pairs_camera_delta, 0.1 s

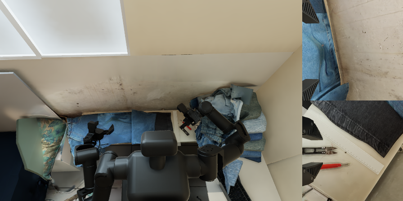R 266 202 1269, -7 44 89, 80 -51 31, 49. L -336 168 1203, 17 -38 91, 98 18 -11, 108. Camera 1251, 1 -53 -84

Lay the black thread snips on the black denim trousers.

R: position x=+3 y=+5 z=-1 rotation rx=-2.0 ry=+0.4 rz=-2.1 grip=-9
